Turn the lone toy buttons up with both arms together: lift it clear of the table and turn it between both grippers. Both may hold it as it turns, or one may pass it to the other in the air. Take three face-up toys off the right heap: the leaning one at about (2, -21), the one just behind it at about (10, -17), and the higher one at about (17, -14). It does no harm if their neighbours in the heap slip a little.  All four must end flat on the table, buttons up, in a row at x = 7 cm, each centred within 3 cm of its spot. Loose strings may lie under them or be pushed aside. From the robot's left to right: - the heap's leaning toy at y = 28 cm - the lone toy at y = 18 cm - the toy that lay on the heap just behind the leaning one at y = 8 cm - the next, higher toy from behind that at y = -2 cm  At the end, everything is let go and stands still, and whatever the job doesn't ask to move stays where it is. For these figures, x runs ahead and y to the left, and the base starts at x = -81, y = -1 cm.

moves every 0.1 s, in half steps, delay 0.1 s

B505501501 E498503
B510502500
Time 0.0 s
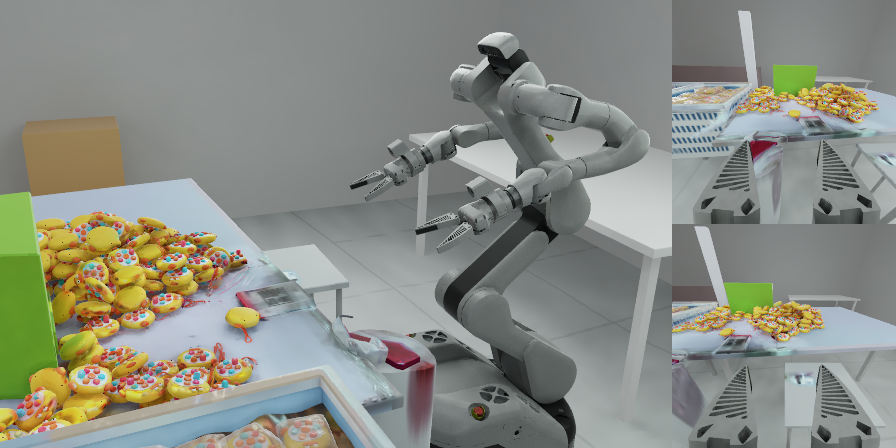C519 R514666785414540469466500594119e670607825 L558660667412535469466497594119e711607720 E500536

B515502500
B518503500
B520503500
B521504500
B521504500
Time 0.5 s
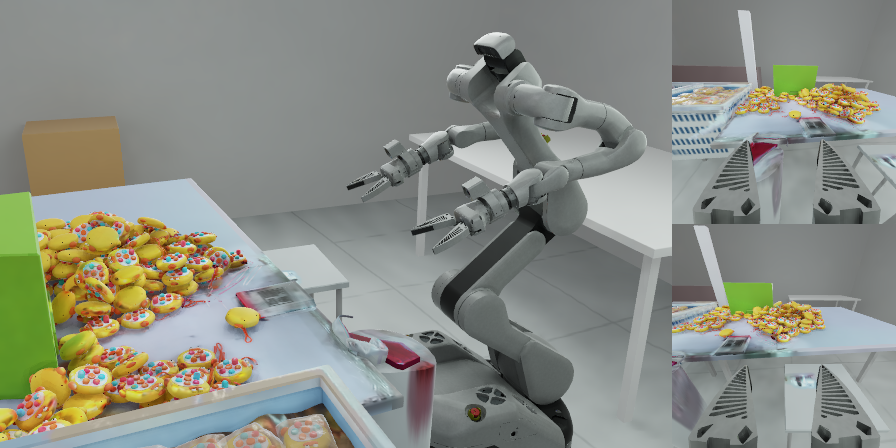C519 R510666783414540469466500594119e666607824 L555660665412535469466497594119e708607718 E500536

B521504500
B522504500
B522504500
B522504500
B521504501
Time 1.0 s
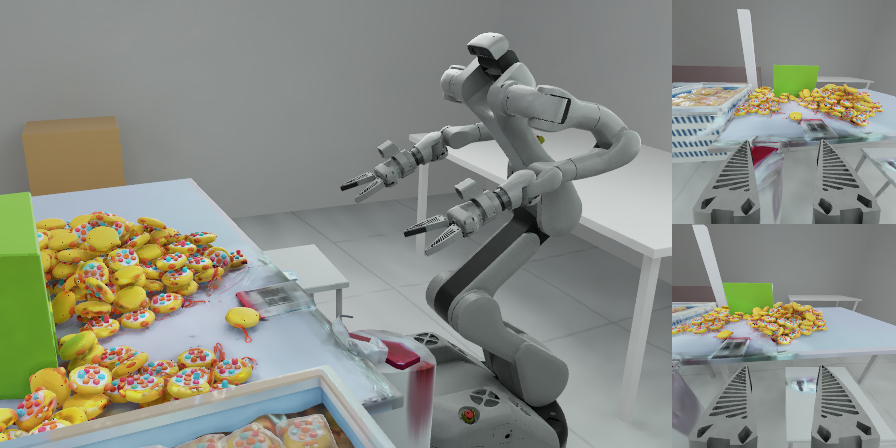C519 R504665780414540469466500594119e661607821 L549660662412535469466497594119e702607715 E500536

B521504500
B521504500
B521504500
B521504500
B522504500
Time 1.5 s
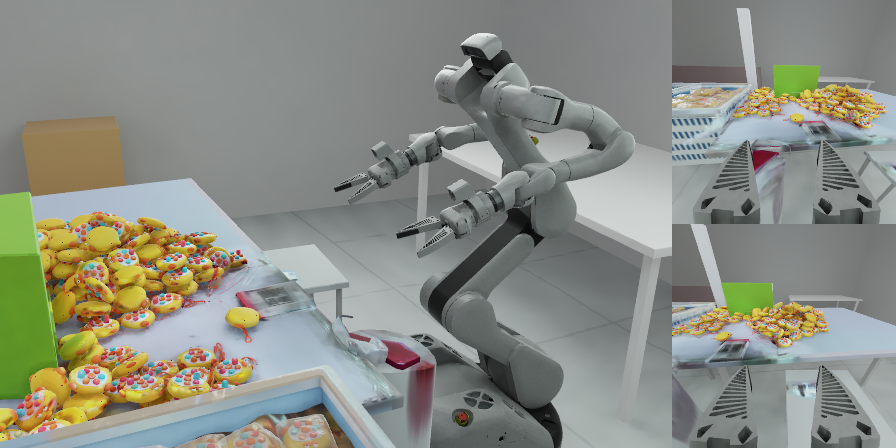C519 R499665777414540469466500594119e656607818 L544660660412535469466497594119e697607712 E500536

B522504500
B522504500
B522504500
B521504500
B521504500
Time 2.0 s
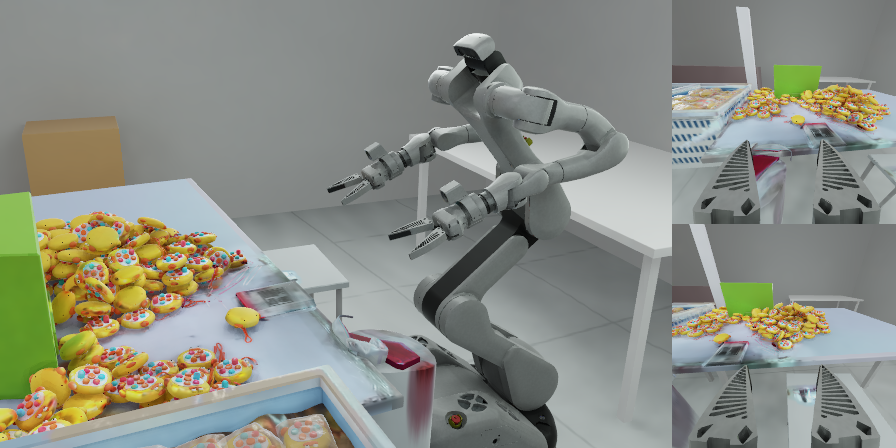C519 R494665774414540469466500594119e650607815 L538660657412535469466497594119e691607709 E500536

B521504500
B521504500
B521505500
B521505500
B521505500
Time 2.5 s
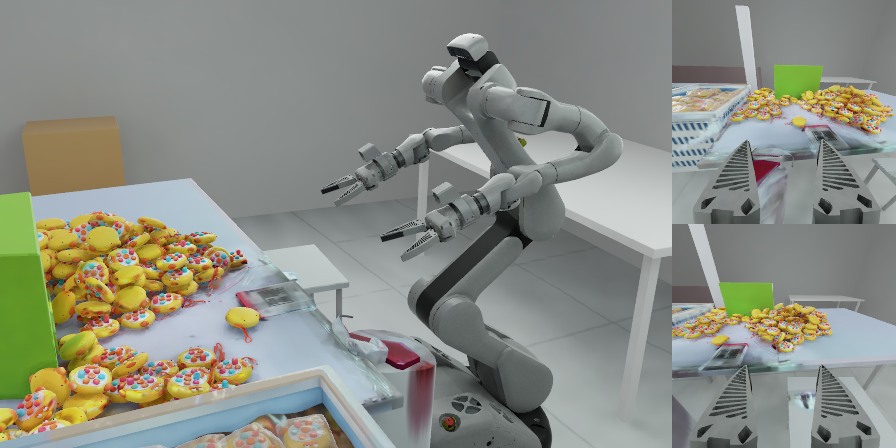C519 R488665771414540469466500594119e645607812 L533660653412535469466497594119e686607706 E500536

B522504500
B522504500
B522504500
B522504500
B521504500
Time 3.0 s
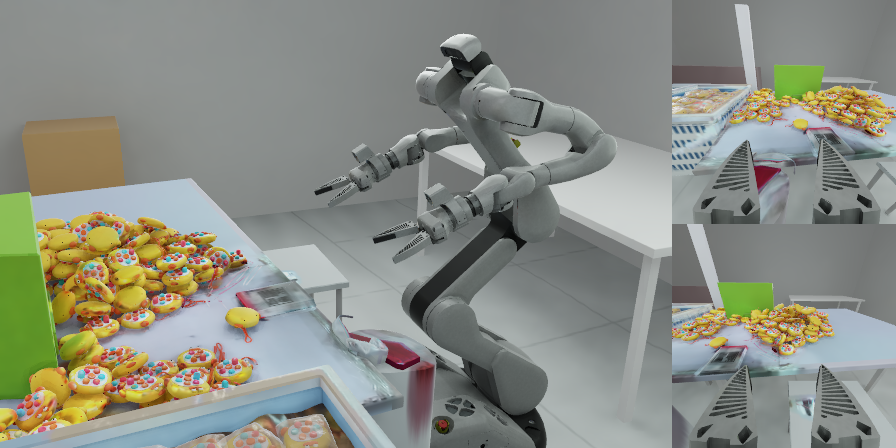C519 R482665768414540469466500594119e639607808 L527660650412535469466497594119e680607703 E500536

B521504500
B521504500
B521504500
B521504500
B521504500
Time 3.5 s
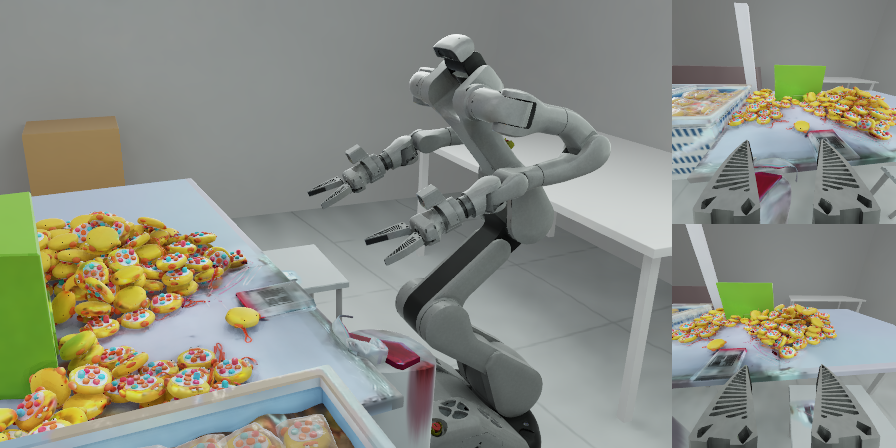C519 R477665765414540469466500594119e634607805 L522660647412535469466497594119e675607700 E500536

B522504500
B522504500
B522504500
B522504500
B521504500
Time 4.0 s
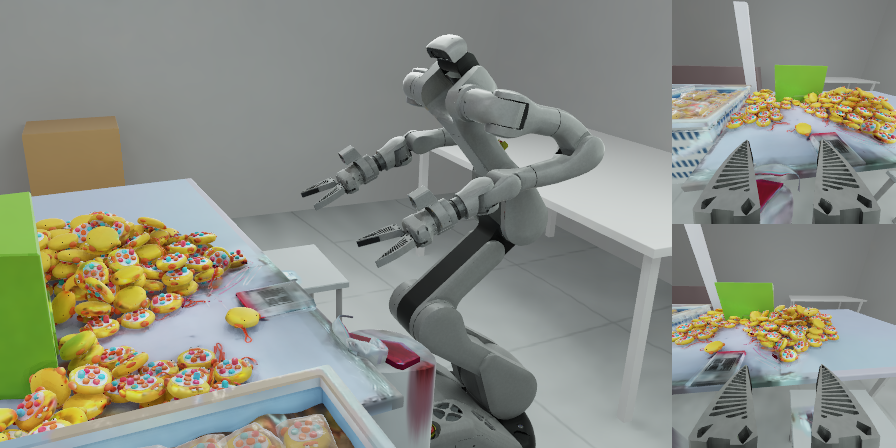C519 R472665762414540469466500594119e629607803 L517660644412535469466497594119e670607697 E500536

B521504500
B521504500
B521504500
B521504500
B521504500
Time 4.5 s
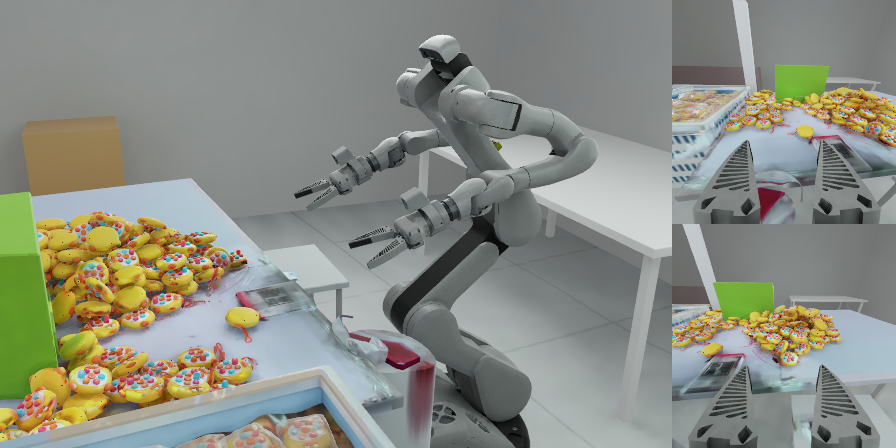C519 R467665759414540469466500594119e624607800 L512660642412535469466497594119e665607694 E500536

B521504500
B522504500
B522504500
B522504500
B522504500
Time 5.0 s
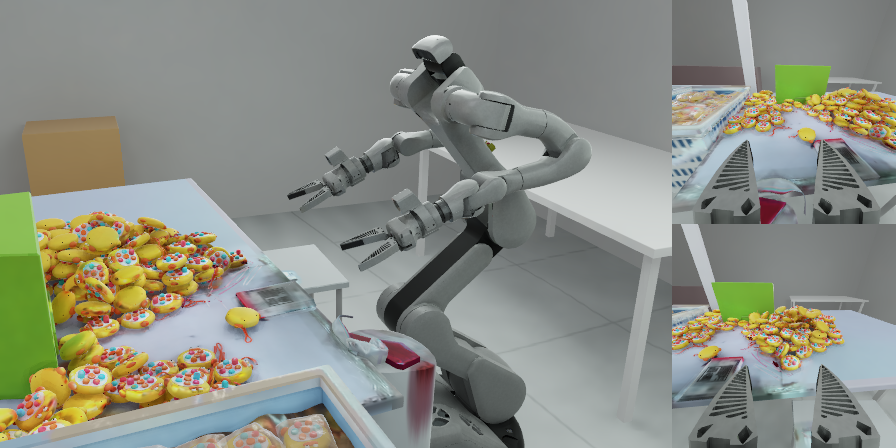C519 R462665756414540469466500594119e618607797 L506660639412535469466497594119e659607691 E500536

B521504500
B521505500
B521505500
B522505500
B522504500
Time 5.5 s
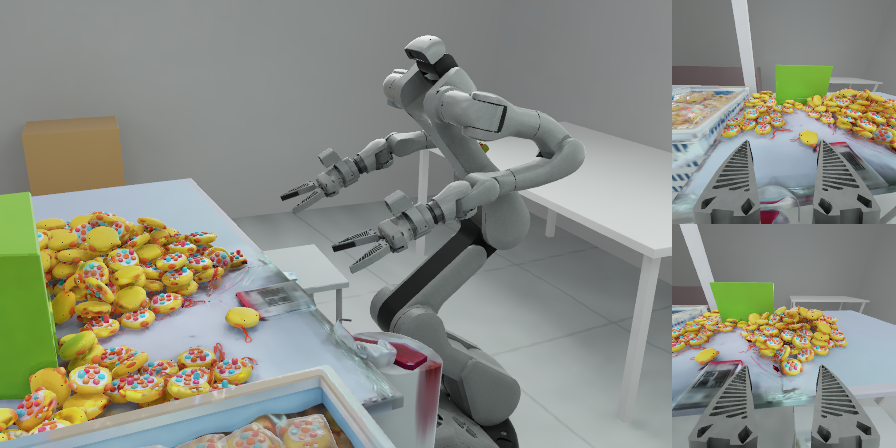C519 R456665753414540469466500594119e613607794 L501660635412535469466497594119e654607688 E500536

B522504500
B522504500
B521504500
B521504500
B521504500
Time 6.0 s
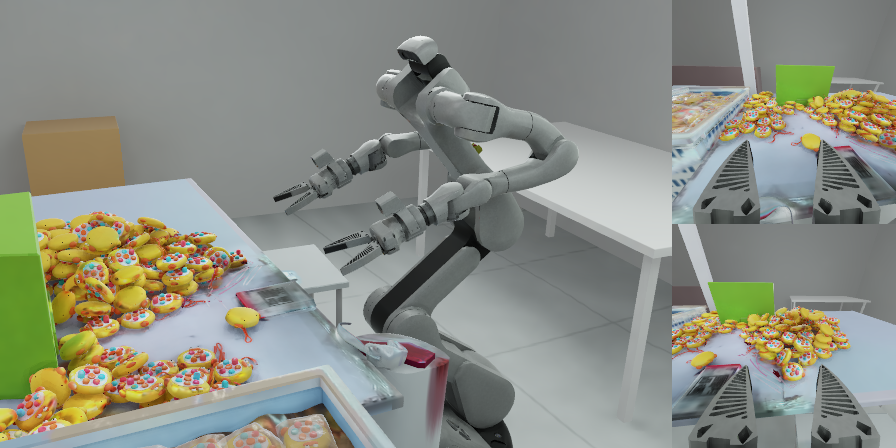C519 R451665750414540469466500594119e608607791 L496660633412535469466497594119e649607685 E500536

B522504500
B522504500
B522505500
B522505500
B521505500
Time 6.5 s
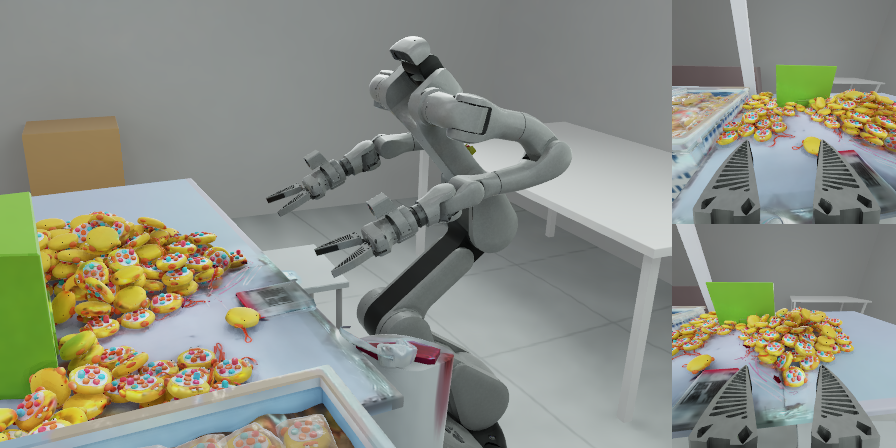C519 R446665747414540469466500594119e602607788 L490660630412535469466497594119e643607682 E500536

B521504500
B521504500
B521504500
B522504500
B517504500
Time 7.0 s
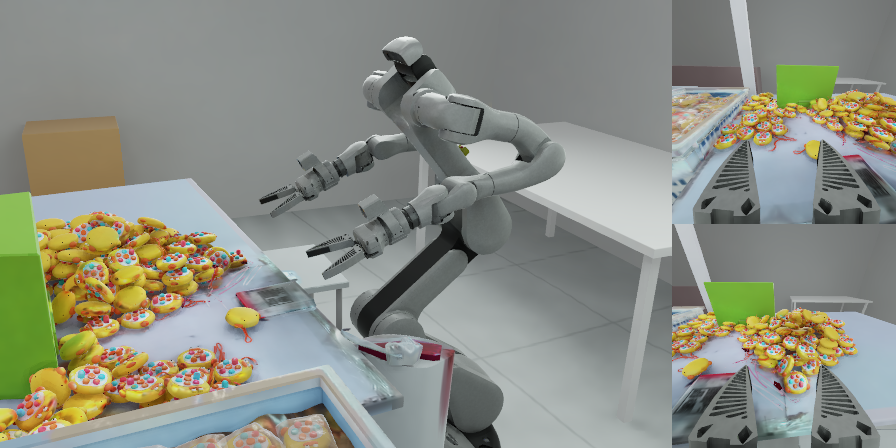C519 R440665744414540469466500594119e597607785 L485660627412535469466497594119e639607680 E500536

B512503500
B507502500
hold
hold
hold
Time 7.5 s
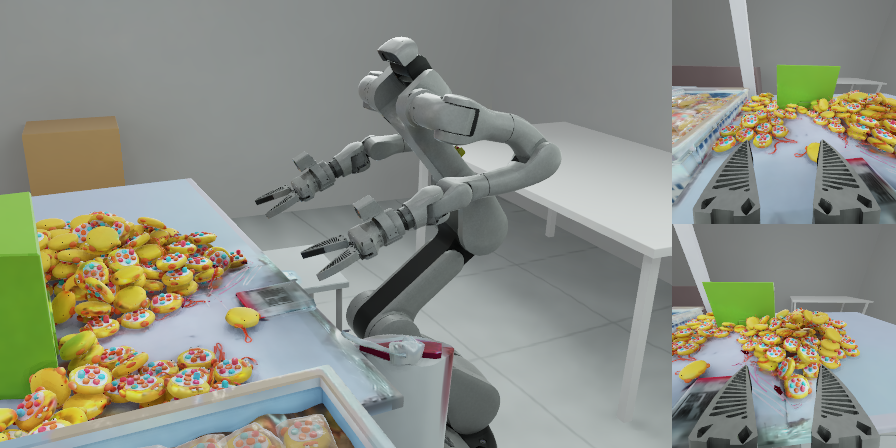C519 R438665743414540469466500594119e594609784 L483660625412535469466497594119e636607678 E500536

hold
R502508473503496497500
R505514448504492495500
R509524411507486492500
R512530387512482492500
R509528377512478492500
R506526378512478492500
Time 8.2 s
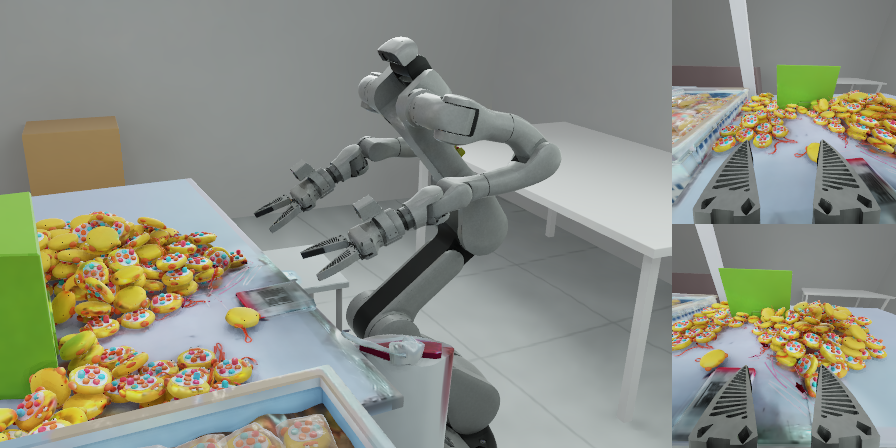C519 R442673720422549461454497589119e586620785 L483660625412535469466497594119e636607678 E500536

R504524379512480492500
R504522379511480494500
R501524380513480494500
R498526382513482494500
R494526382511482494500
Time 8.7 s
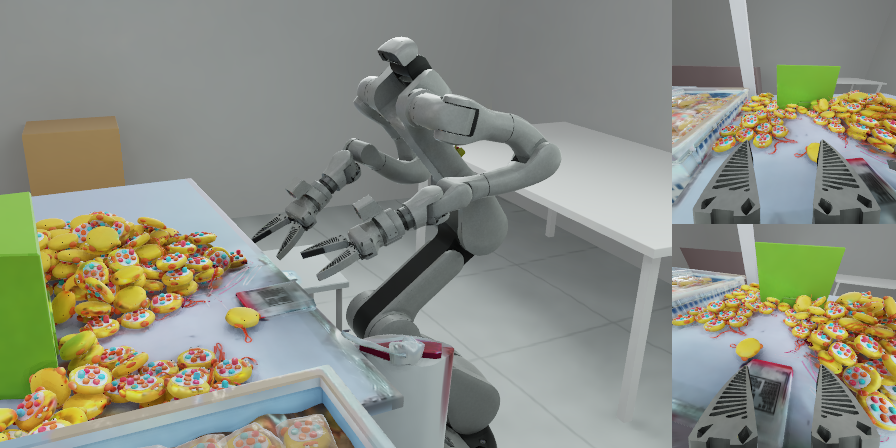C519 R447681688435560454438493578119e566642776 L483660625412535469466497594119e636607678 E500536

R495530380512482492500
R489538391511484494500
R491546396507486492500e465504401
R491548413505490493500
R487542428504490495500
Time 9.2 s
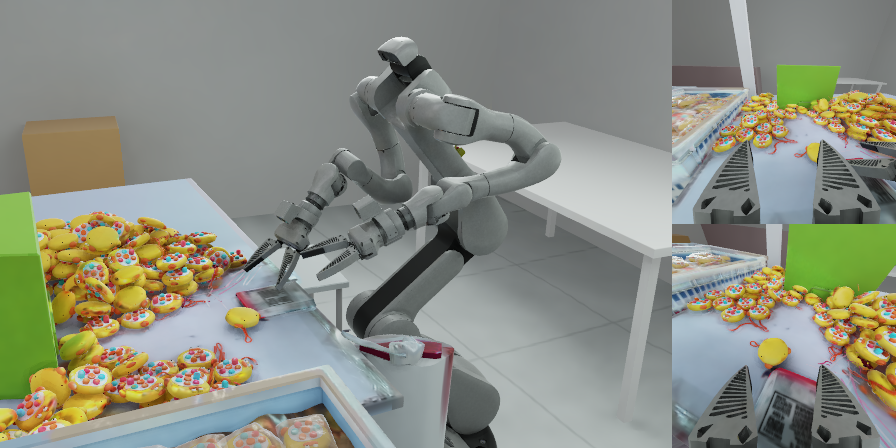C519 R446692662446568451428491568119e551650755 L483660625412535469466497594119e636607678 E500536

R489530451503494497500
R487518472e494494472
R492508486
R497504497
R497504501
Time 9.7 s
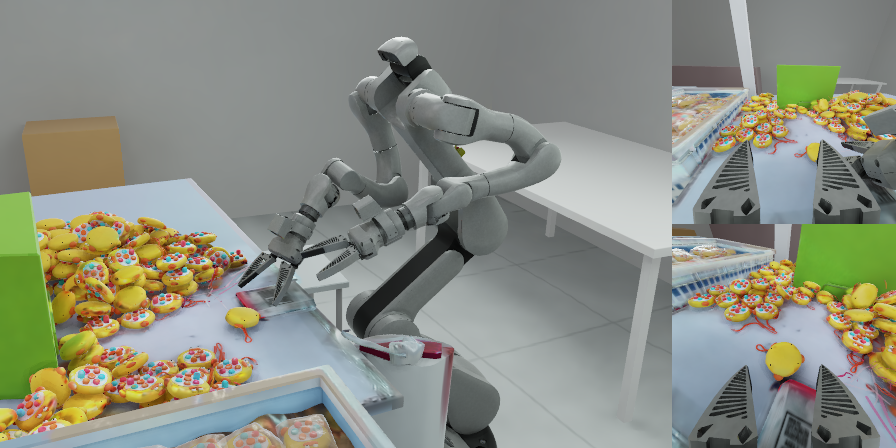C519 R445696654448569450426491566119e548649748 L483660625412535469466497594119e636607678 E500536

R497504503
hold
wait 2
R490512492500494500500
R479524483500492500500
R468534473500494500500
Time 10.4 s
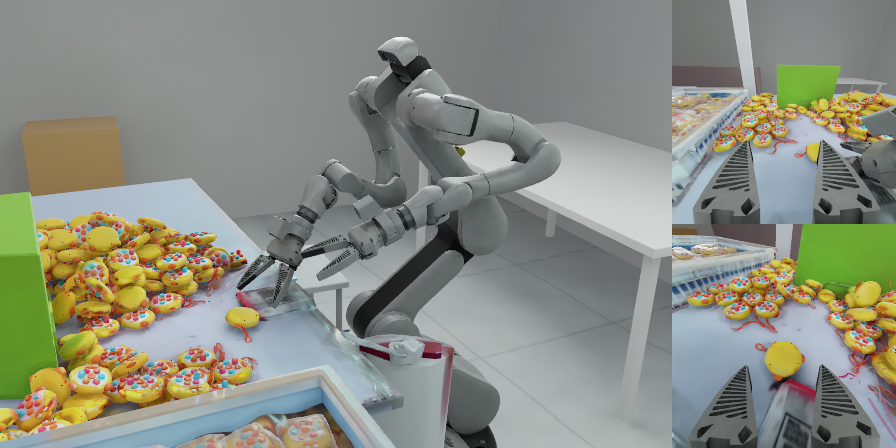C519 R442700654449570449424491564119e546650748 L483660625412535469466497594119e636607678 E500536

R467540464500494500500
R471536463
R476530467e489494474
R483520478e495494479
R489510483
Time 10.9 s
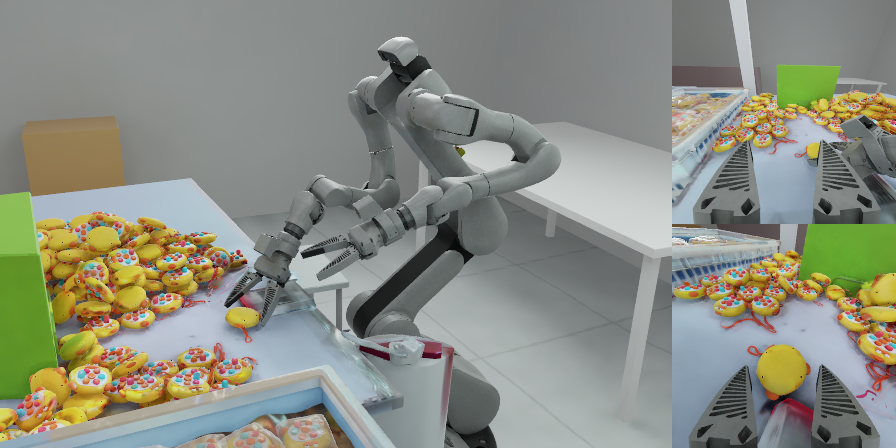C519 R436709647451570448422491562119e541650744 L483660625412535469466497594119e636607678 E500536

R495504492498500499495
R498500495497500501495
R500500496500500500490
R502502501500500500490
R500500500500500500490
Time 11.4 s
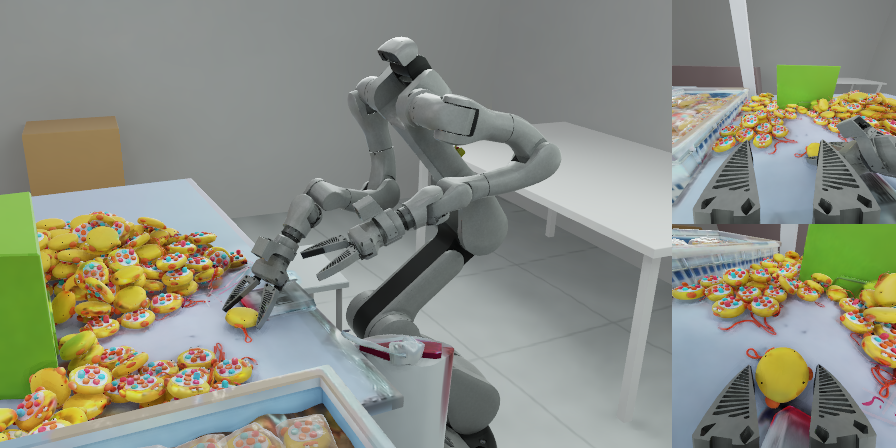C519 R435709646451569448422491562105e540650742 L483660625412535469466497594119e636607678 E500536

R500500500500500500490
R501500498500500500490
R501500498500500500490
R500500500500500500495
R500500500500500500495
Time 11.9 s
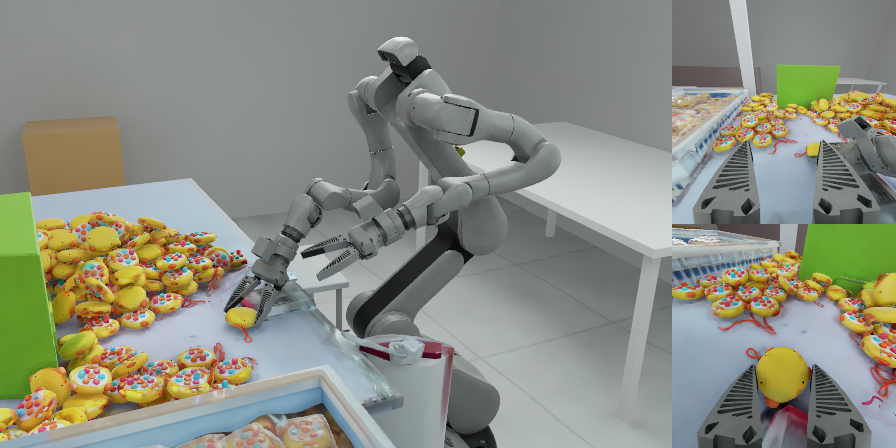C519 R435709646450569448422491562097e540649742 L483660625412535469466497594119e636608677 E500536

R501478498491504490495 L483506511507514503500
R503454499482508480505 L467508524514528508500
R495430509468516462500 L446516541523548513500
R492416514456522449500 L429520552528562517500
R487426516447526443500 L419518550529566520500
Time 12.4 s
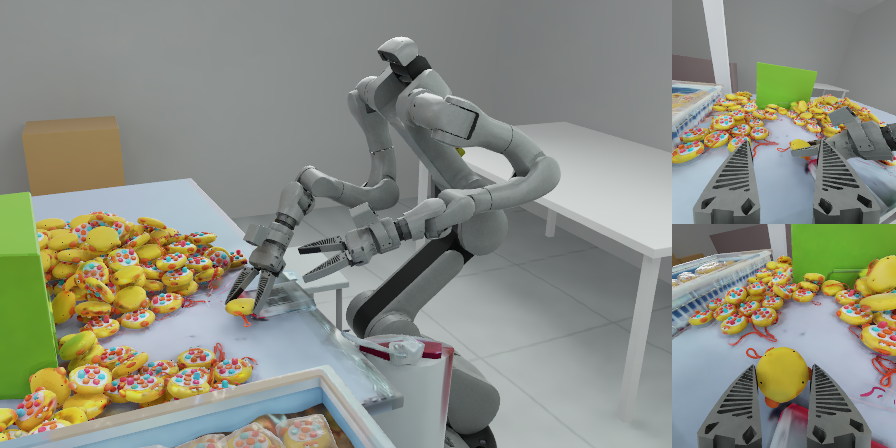C519 R435698648462569438431524569097e538648737 L474663634405529505498479598119e631617665 E500536

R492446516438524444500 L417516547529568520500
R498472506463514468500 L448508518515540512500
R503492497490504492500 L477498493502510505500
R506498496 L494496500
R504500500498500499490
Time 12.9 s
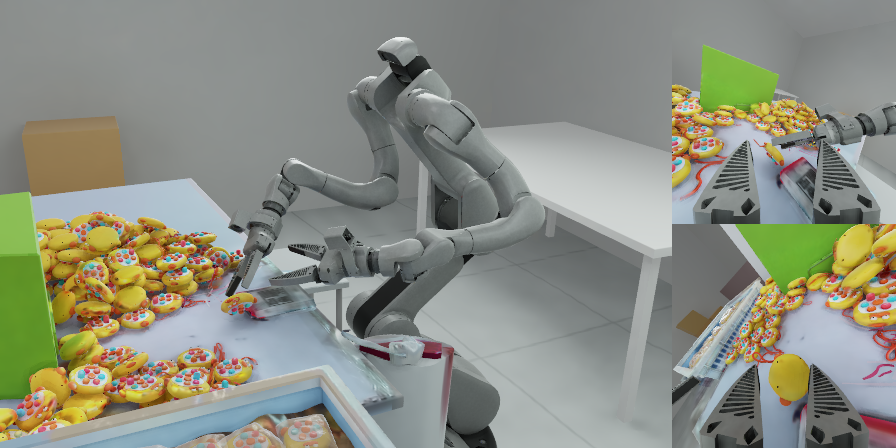C519 R433691649470558425449557564090e535644729 L463665639408519536529469591119e618631643 E500536

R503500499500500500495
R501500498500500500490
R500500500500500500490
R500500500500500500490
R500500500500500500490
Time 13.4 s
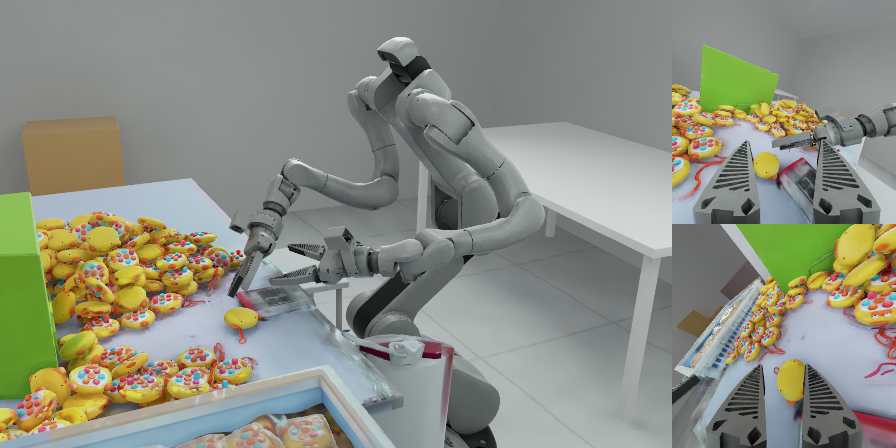C519 R434691649470558424449557564070e535644729 L463665639408518536529469590119e618631643 E500536

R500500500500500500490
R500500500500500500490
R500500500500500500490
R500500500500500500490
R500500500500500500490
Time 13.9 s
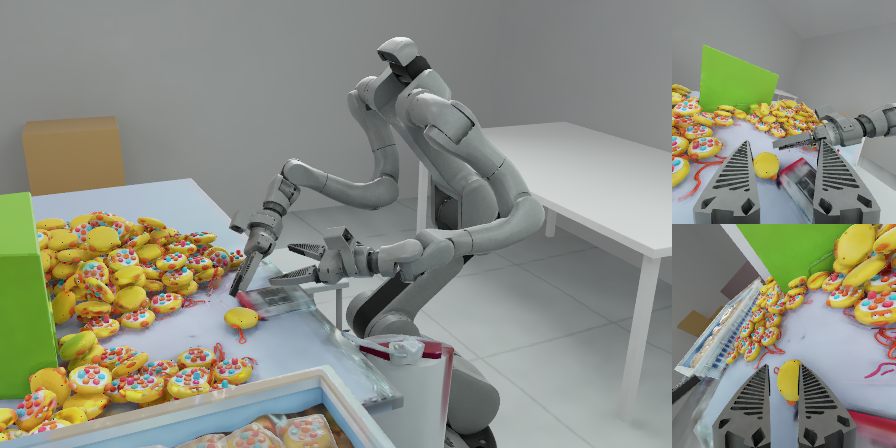C519 R434691649470558424449557564048e535644729 L463665639408518536529468590119e618631643 E500536

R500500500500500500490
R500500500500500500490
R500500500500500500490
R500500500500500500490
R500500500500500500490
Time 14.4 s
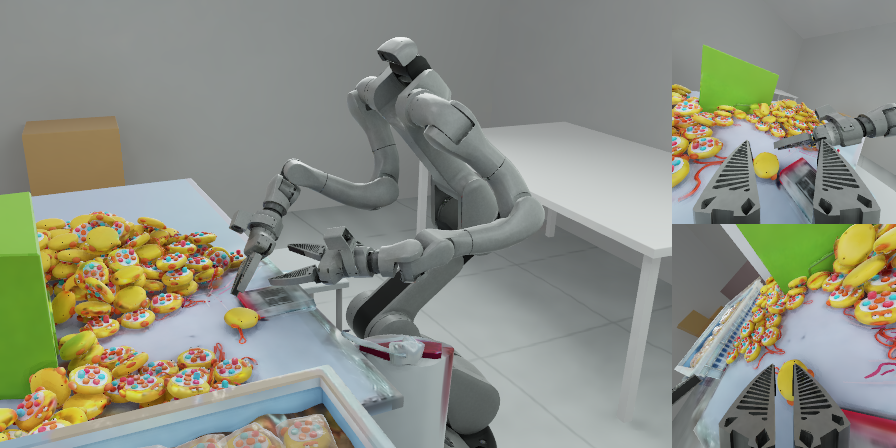C519 R434691649470558424449557564027e535644729 L463665639408518536529468590119e618631643 E500536

R500500500500500500490
R500500500500500500490
R500500500500500500491
R500500500500500500493
R500500500500500500495
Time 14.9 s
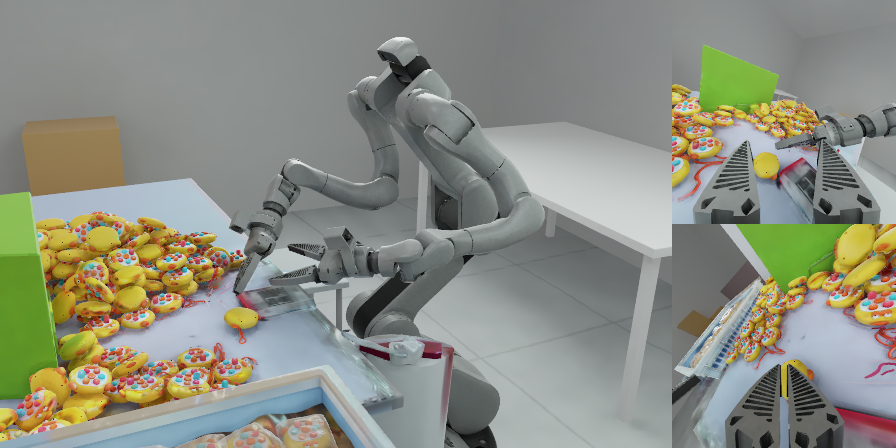C519 R434691649470558424449557564004e535644729 L463665639408518536529468590119e618631643 E500536

R500500500500500500495
hold
hold
hold
R499502502503486508511
R501502503507474516511
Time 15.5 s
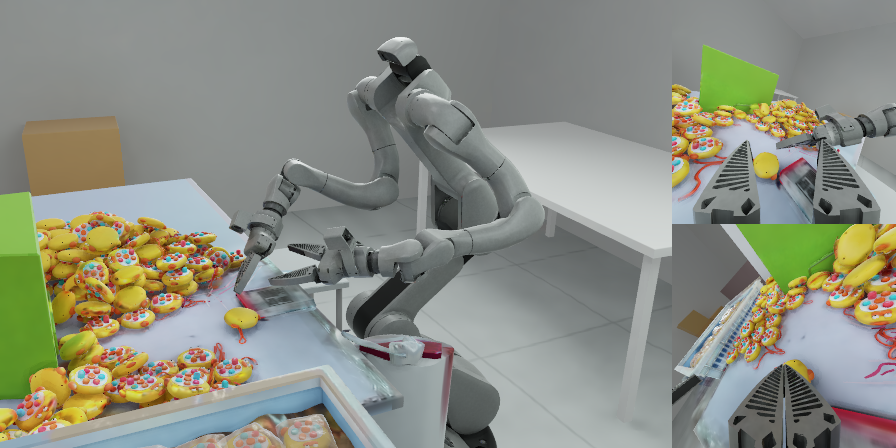C519 R434691649472558424446556563002e531646733 L463665639408518536529468590119e618631643 E500536

R499506508511454526530
R498508510516440532523
R486514520520438538533
R481512521519438539524
R481510521519436539533
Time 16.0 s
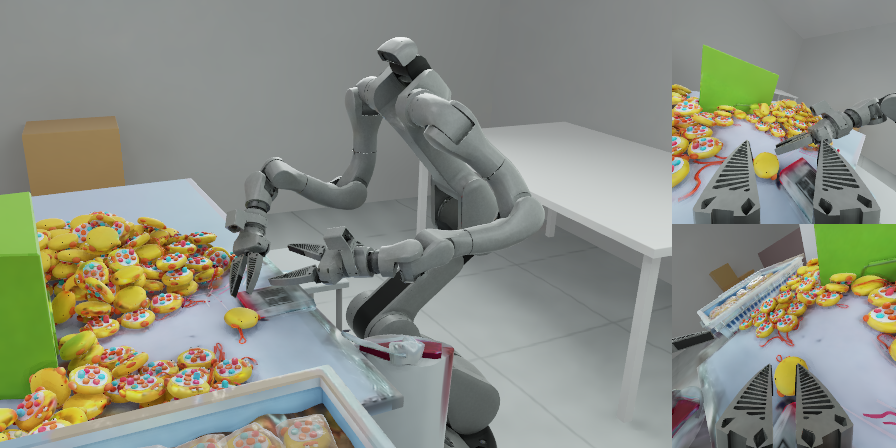C519 R437693650498563423407528525057e505652754 L463665639408518536529468590119e618631643 E500536

R481508521517438539524
R479504520517438539533
R482504519517436539524e377446551
R479500516514444535528e390440541
R462498520513454533518
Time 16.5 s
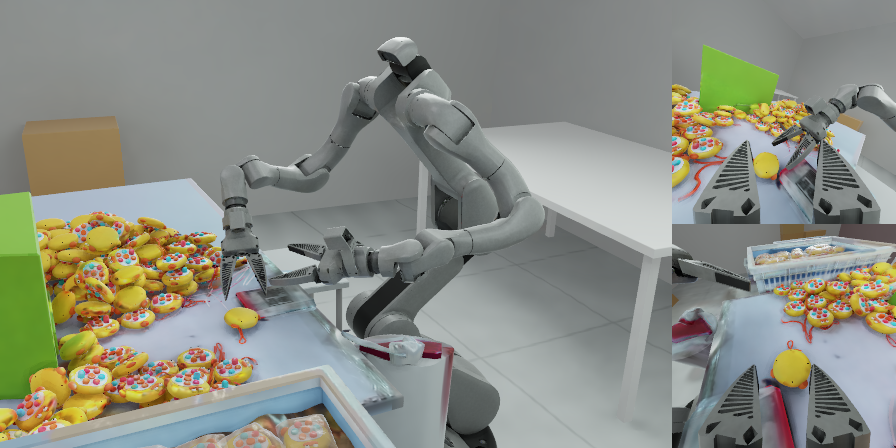C519 R437696653516575435403500477104e482646766 L463665639408518536529468590119e618631643 E500536

R477494510508468523514
R483494506505480515507
R492498503502490505500e472476513
R495498502e478482513
R485496505
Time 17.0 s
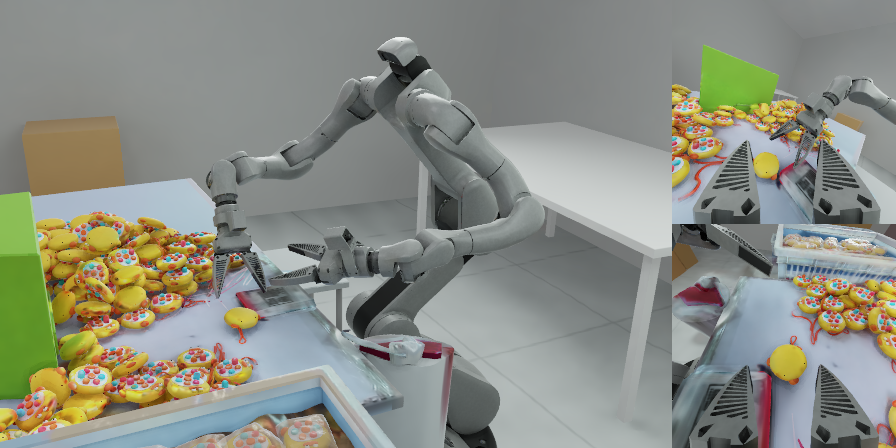C519 R435695654518579441409492460116e471639768 L463665639408518536529468590119e618631643 E500536

R495498502
hold
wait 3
R502516490499496502500
R503530480499492502500
R508542469499494502500
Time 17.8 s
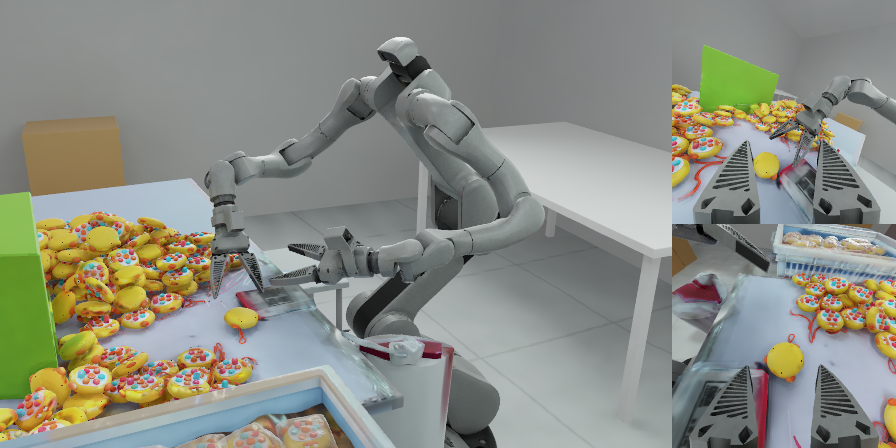C519 R435700652519579442410491457116e470638767 L463665639408518536529468590119e618631643 E500536

R508548462e493494484
R514544465e490492488
R497532473
R500520478
R506514485
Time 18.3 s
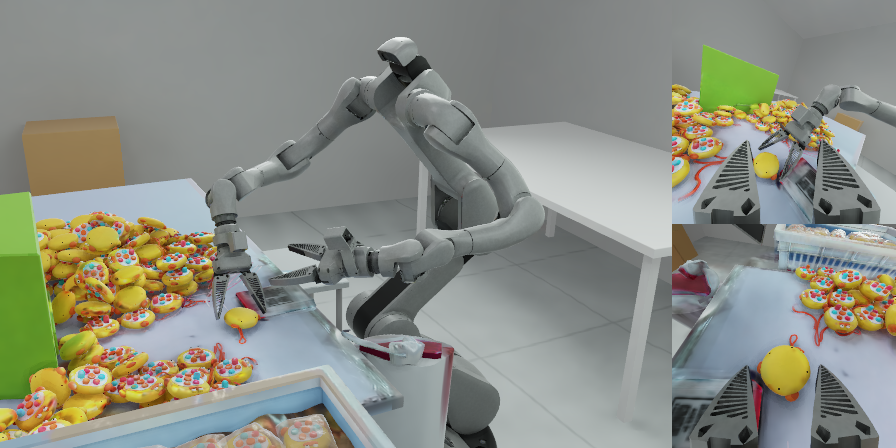C519 R437709645519579442410490457116e469638764 L463665639408518536529468590119e618631643 E500536

R503508493500498500495
R501504498500498500495e490492505
R498502499499500502490e491492507
R491498501499500502490
R498498499500500500490
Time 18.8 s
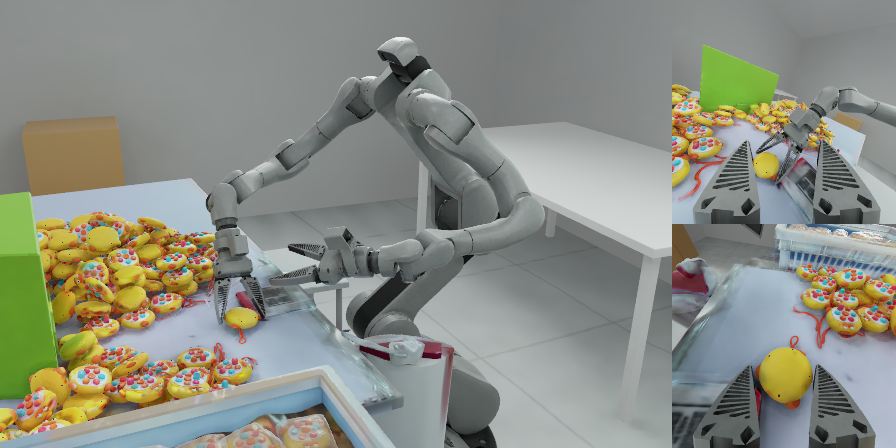C519 R437709644520579441411490457101e469638763 L463665639408518536529468590119e618631643 E500536

R502500501500500500490
R500500500500500500490
R499502502500500500490
R499502502500500500495
R500500500500500500495
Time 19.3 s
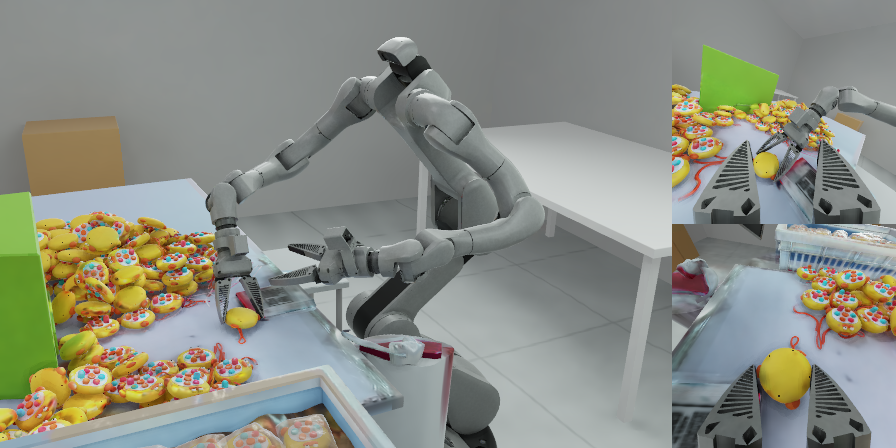C519 R437709644520579441411490456096e469637764 L463665639408518536529468590119e617632643 E500536

R500500500500500500495
R500500500500500500505
R500480500496504494500 L497500501516500498500
R500460500493508491500 L497502503534500494500
R498434506486514482500 L492506503560502489500
R499418513481518471500 L490506503576502486500
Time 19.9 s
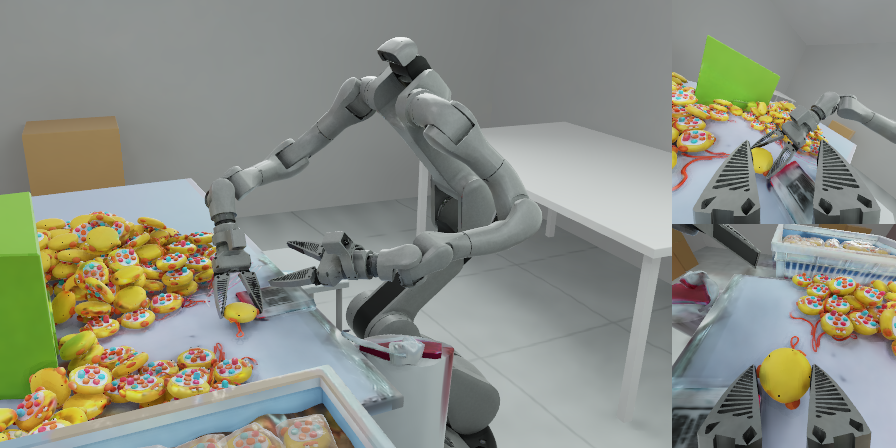C519 R437700643522573435408494462096e470639767 L463665641409512540528445579119e614634642 E500536

R496432522471526459500 L487508501581500484500
R496450526462534449500 L483508504581500484500
R496466533461538446500e565540555 L475514510578500475500
R497470535461536444500e572538547 L468518517576502465500
R492468538461536444500 L465516525576504465500
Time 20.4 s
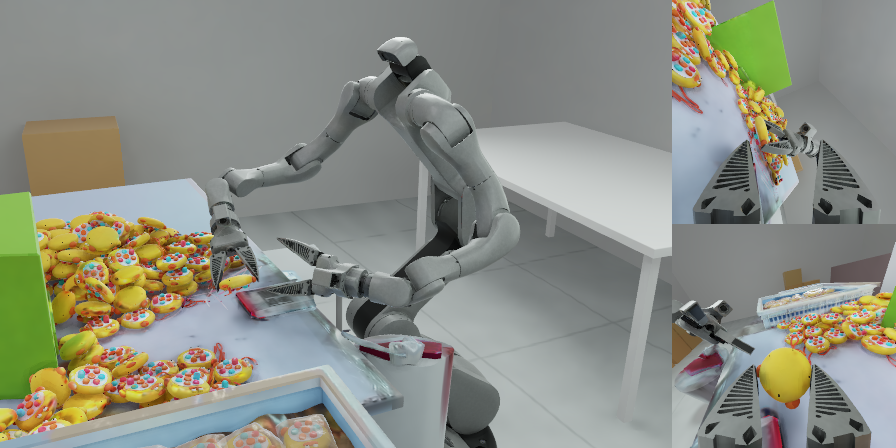C519 R434681648523535409405527486096e481645776 L458667643410499543511403520119e602643642 E500536

R493466536460538444500 L463516529576504465500e445530503
R497470529464534450500 L462514531578504466500e475502465
R501476524468528455500 L465530525583504457500
R502482516477520470500 L467540519584504453500e495482440
R501492509486512480500 L472546522584504453500e497482447
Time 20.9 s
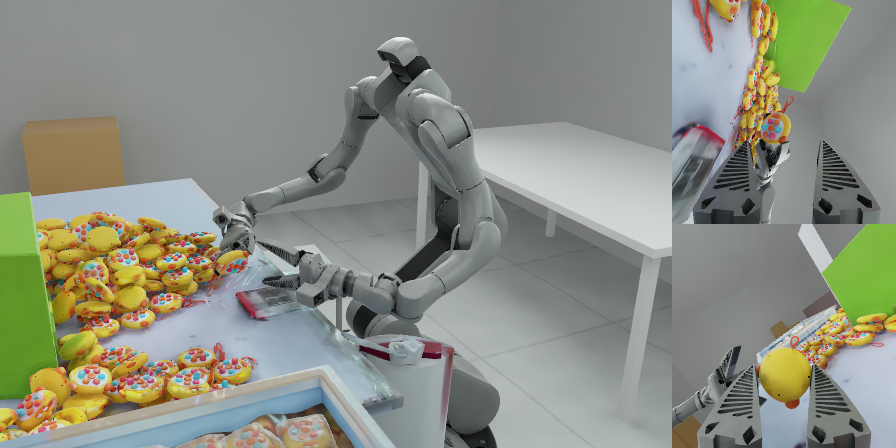C519 R432672655503500400420561498096e498652780 L449666649410493543489408463119e593647641 E500536

R500492504493506491500 L483548517565504461500e498486461
L492544514541504471500e498492478
L500526504514502486500
R496496500 L502510501
R496496500 L504506501
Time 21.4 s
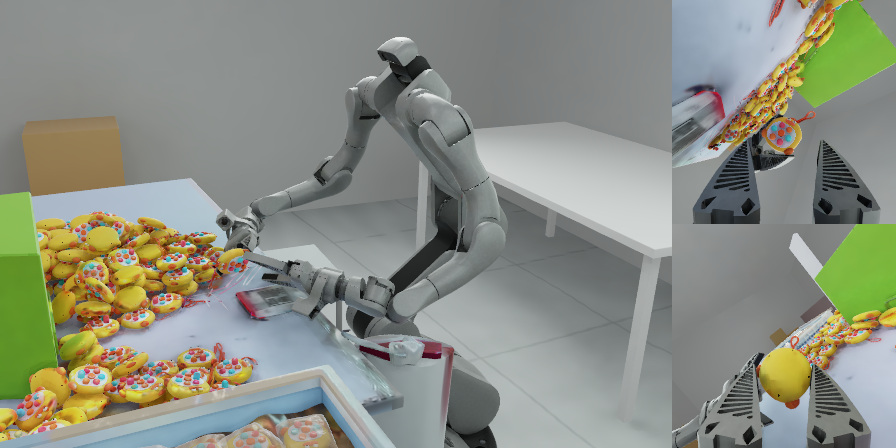C519 R432671655501497400423564498096e502653780 L446672652410496543473427437119e593646635 E500536

R497498501 L503504503
R497498501 L503504503
L503504503
L503502503
hold
hold
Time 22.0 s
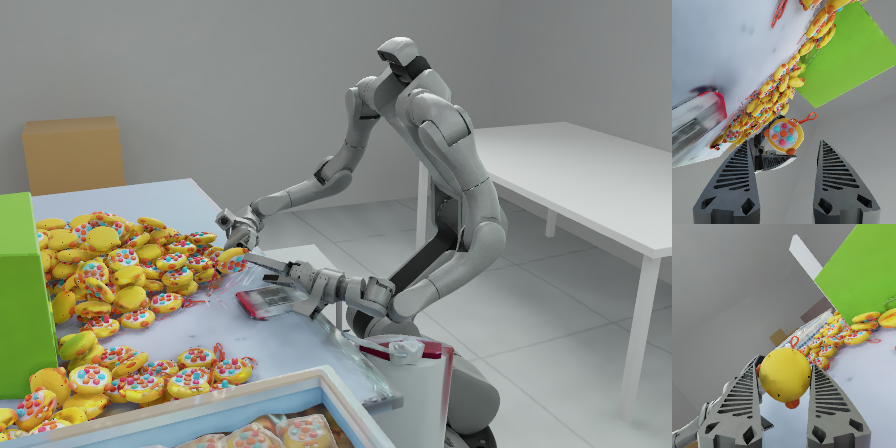C519 R432671655501497400423564498096e502653780 L446672652410497543472428437119e592646635 E500536

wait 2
L486496509
L469494518
L449492526
L439490530
L442488527
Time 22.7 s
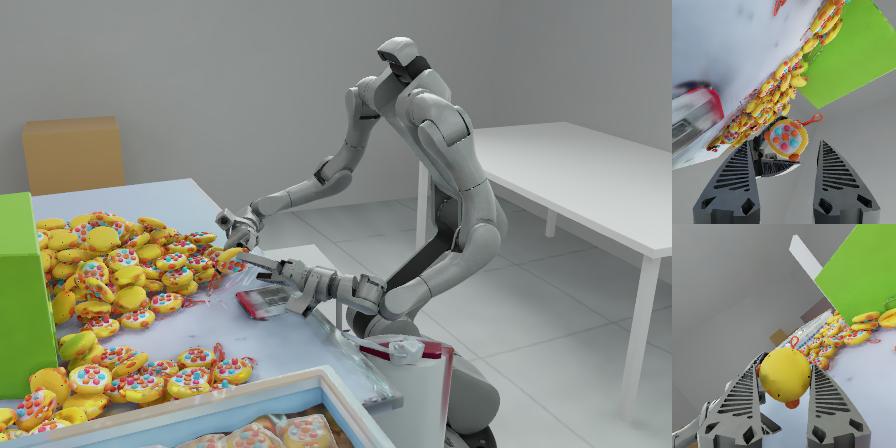C519 R432671655501497400423564498096e502653780 L438672657410497544472428436119e589648637 E500536

L449490521
L465492514
L476496506
L487500501500500500495
L494502500500500500495
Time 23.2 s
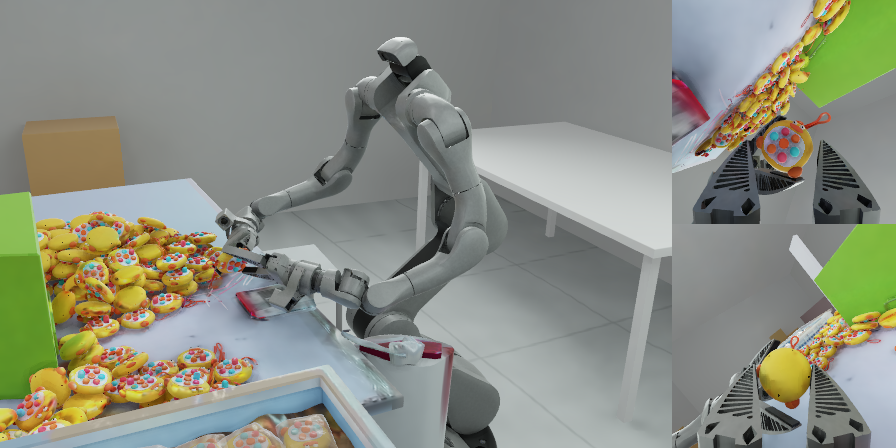C519 R432671655501497400423564498096e502653780 L431670661410496544472428437115e583650638 E500536

L496504499500500500490
L498504499500500500490
L498502499500500500490
L498502499500500500490
L498502499500500500490
